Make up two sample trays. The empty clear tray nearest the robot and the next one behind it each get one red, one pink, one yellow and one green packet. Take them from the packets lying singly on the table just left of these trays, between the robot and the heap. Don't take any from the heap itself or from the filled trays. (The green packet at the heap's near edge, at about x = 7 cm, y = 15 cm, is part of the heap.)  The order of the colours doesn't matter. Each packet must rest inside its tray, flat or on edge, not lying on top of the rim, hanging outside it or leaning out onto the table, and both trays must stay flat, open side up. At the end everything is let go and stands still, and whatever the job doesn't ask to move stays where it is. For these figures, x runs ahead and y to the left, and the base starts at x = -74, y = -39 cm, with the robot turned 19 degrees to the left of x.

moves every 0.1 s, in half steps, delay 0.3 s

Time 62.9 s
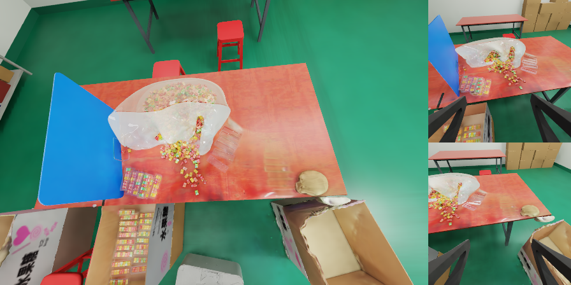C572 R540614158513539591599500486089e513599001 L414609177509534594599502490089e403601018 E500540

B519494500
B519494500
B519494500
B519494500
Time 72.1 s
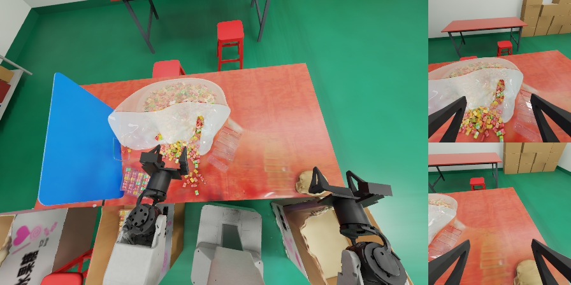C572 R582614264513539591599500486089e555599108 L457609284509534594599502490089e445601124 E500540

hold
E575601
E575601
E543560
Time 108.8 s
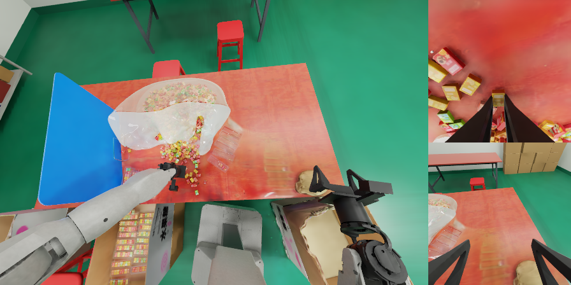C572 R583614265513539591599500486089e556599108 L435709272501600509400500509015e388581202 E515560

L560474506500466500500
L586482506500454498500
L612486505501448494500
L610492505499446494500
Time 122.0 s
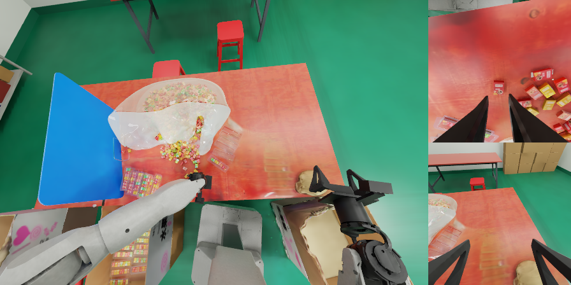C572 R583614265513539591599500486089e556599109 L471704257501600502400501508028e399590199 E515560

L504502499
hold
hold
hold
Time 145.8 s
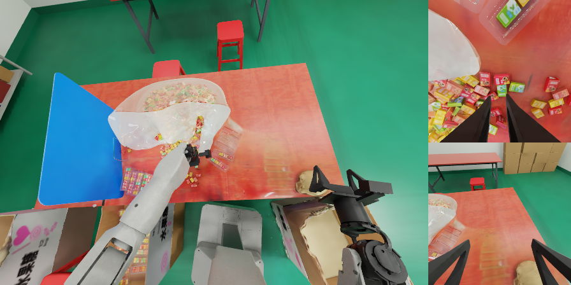C572 R583614265513539591599500486089e556599108 L456702288499600501517501402021e425603193 E515560

L502508502
L501504504
L502502502
L501500504
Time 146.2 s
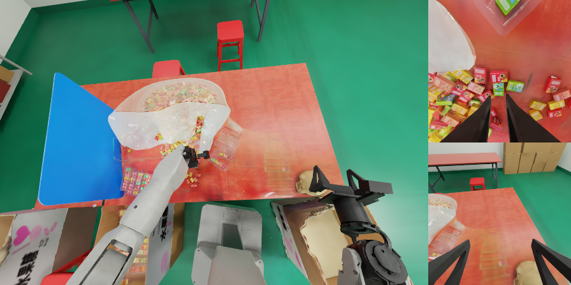C572 R583614265513539591599500486089e556599108 L454705286499600500522500402021e426604192 E515560

hold
hold
hold
hold
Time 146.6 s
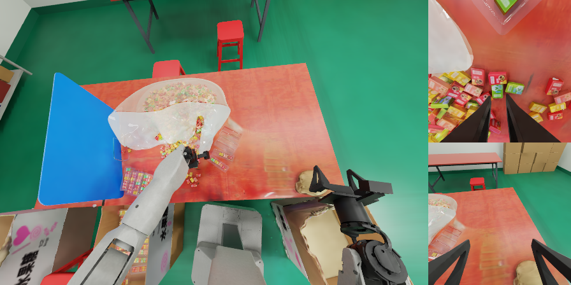C572 R583614265513539591599500486089e556599108 L454706286499600500522500402021e426604192 E515560

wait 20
L500500500502498500486
L502504500502496500486
L502508498500496500493
L502510498498496500500
L500508498
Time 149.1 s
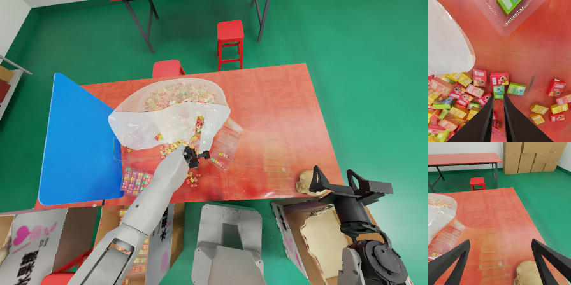C572 R583614265513539591599500486089e556599108 L454706287500600501522501402008e427604193 E515560

L499502504
L499504504
L498512500
L493510495
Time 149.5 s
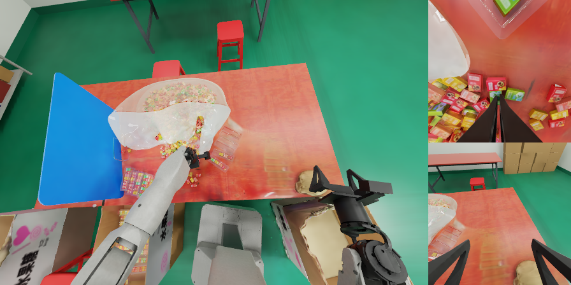C572 R583614265513539591599500486089e556599108 L455708286500600500524500403003e428604193 E515560

L487508492
L481506493
L479504491
L477504489
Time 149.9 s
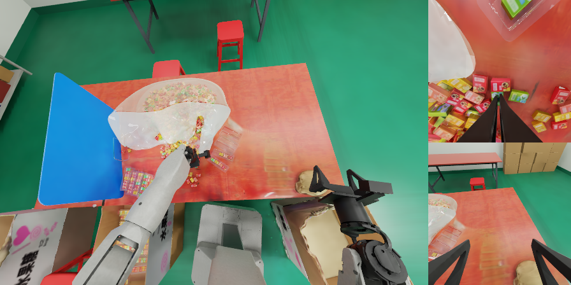C572 R583614265513539591599500486089e556599108 L455708287501600500525500403003e429604194 E515560

L472504486
L468504485
L466504483
L466504483
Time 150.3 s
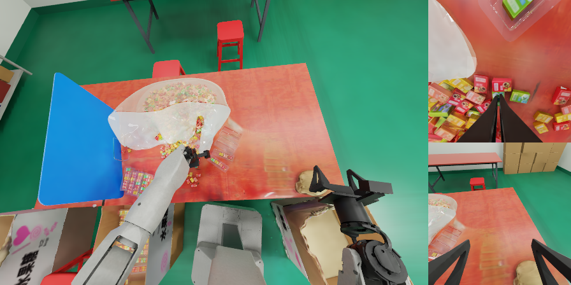C572 R583614265513539591599500486089e556599108 L455708287502600501524501403003e428604194 E515560

L468504483
L470504484
L472504484
L472504484
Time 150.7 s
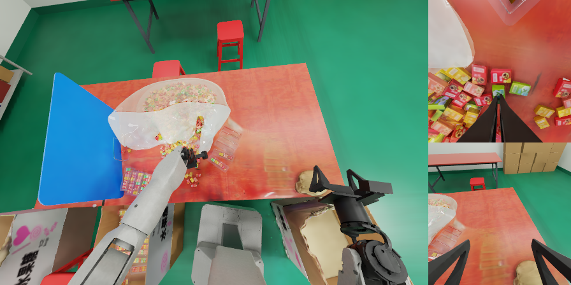C572 R583614265513539591599500486089e556599108 L451708286502600501524501403003e426604192 E515560

L470504484
L474504484
L476504485
L482502485
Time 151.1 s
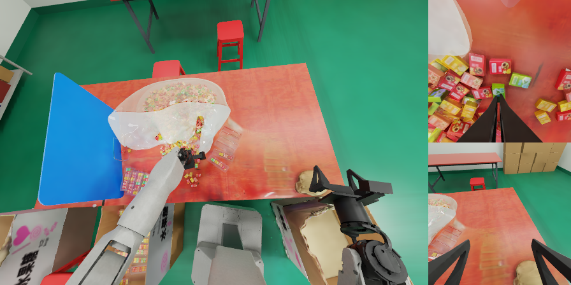C572 R583614265513539591599500486089e556599108 L448708285502600501524501403003e424604191 E515560

L486498486
L487488488
L489480490
L493472495500500502525
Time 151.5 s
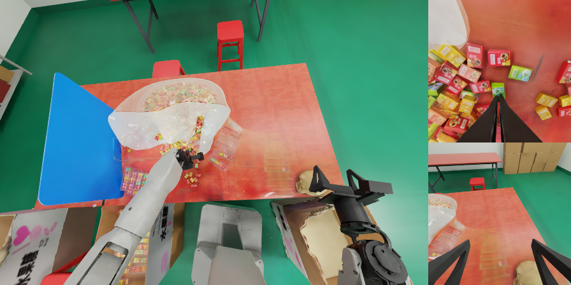C572 R583614265513539591599500486089e556599108 L446708284501600501524501403003e423603190 E515560

L498466500502502502525
L503468510502504502514
L506474517500506502500
L507494511
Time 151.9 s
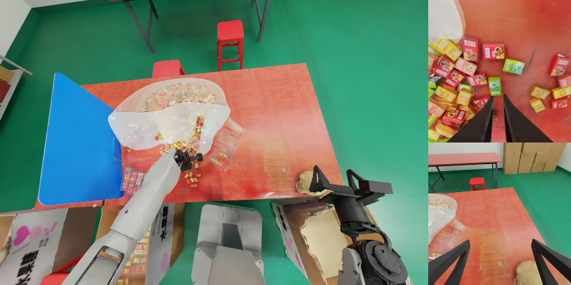C572 R583614265513539591599500486089e556599108 L445705283501600500524500403020e421603188 E515560

L505510505
L499512504502498502500
L500510500
L502506500
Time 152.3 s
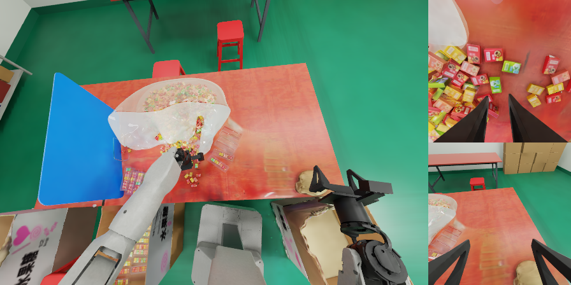C572 R583614265513539591599500486089e556599108 L447703284500600500521500402028e420603189 E515560

L498504502
hold
hold
L500496502
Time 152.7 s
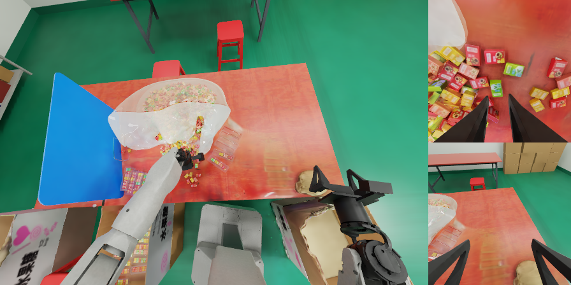C572 R583614265513539591599500486089e556599108 L447705284500600500522500402028e421603190 E515560

L500496502
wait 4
L498504500500490500500
L498512502500482500500
L500516498498480500500
L503518492498484498500
L505514497498490498500
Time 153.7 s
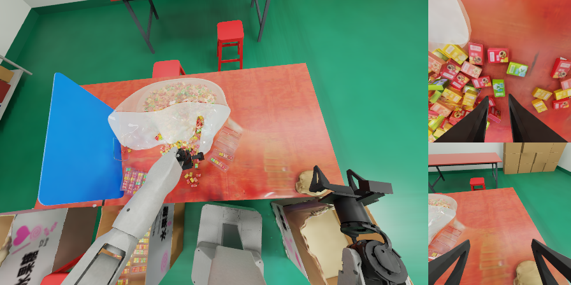C572 R583614265513539591599500486089e556599108 L446706285499600501525501403028e422603190 E515560

L501510496
L499506496498498500485
L500500498500498500485
L500498500500498500492
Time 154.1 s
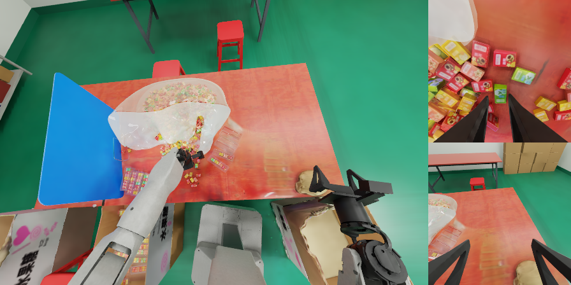C572 R583614265513539591599500486089e556599108 L446709285500600501533501406028e425604190 E515560

hold
hold
hold
L497488495
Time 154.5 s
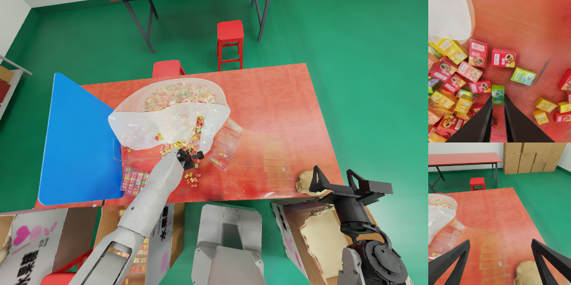C572 R583614265513539591599500486089e556599108 L446710284499600500534500406015e426604190 E515560

L493478493
L501470496500504500500
L506468501500508500500
L535470511500518502500
L569468524500528502500
L596472537500538500500
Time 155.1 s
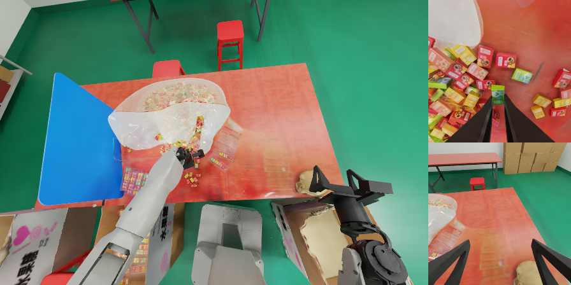C572 R583614265513539591599500486089e556599108 L447705286501600501534501406015e425604190 E515560

L609468556503546496500
L611472562504548499500
L606480553502546500500
L589490541500540500500
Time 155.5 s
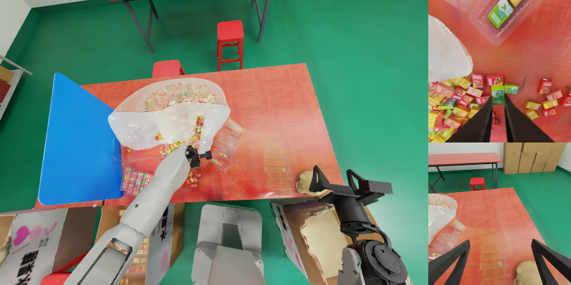C572 R582614265513539591599500486089e556599109 L460702288500600499513499401015e426603195 E515560

L576494535500534500500
L551500527500524500500
L534504519500518500500
L519508511500512502500
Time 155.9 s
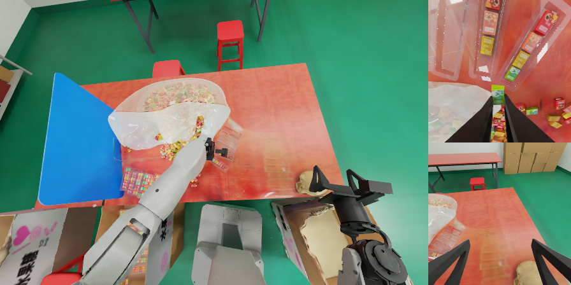C572 R582614265513539591599500486089e556599109 L480699297500600500483500401015e435601207 E515560

L509510505500510502500
L506510503500506500500
L506508501
L504506499500504502500
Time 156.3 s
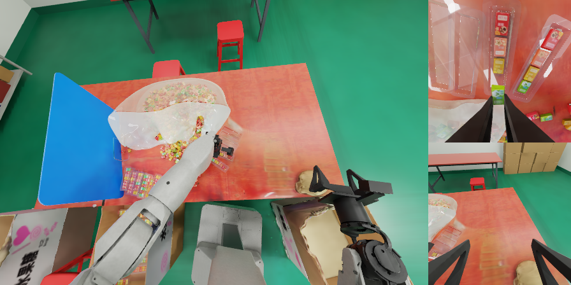C572 R582614265513539591599500486089e556599109 L486701300500600500473500404015e441600212 E515560

L502506498
hold
hold
hold
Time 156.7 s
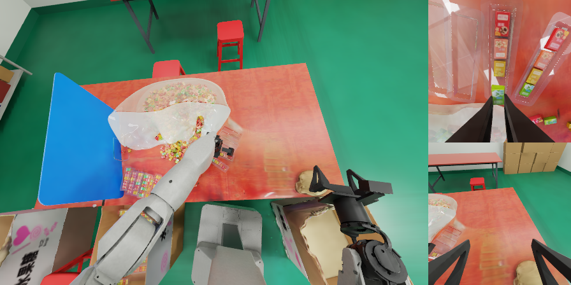C572 R582614265513539591599500486089e556599109 L487703300500600500471500404015e443600213 E515560

hold
hold
L498506500500502500500
L498512500500504500500
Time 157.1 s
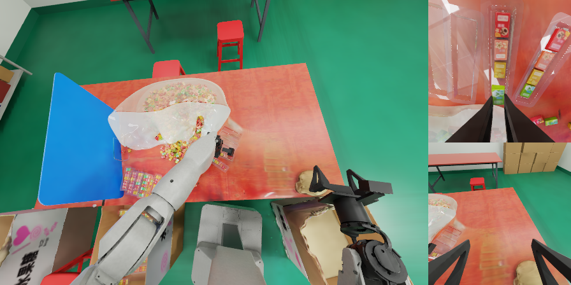C572 R582614265513539591599500486089e556599109 L487703300500600500470500405015e444599214 E515560

L498516500
L500514500500504500500
L504510501
L502508500
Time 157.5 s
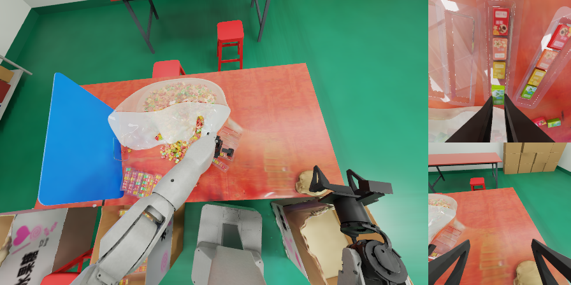C572 R582614265513539591599500486089e556599109 L486705300500600500469500405015e444599214 E515560

L502502500500502500506
L502498500500502500506
L500496500500500500504
L500496502
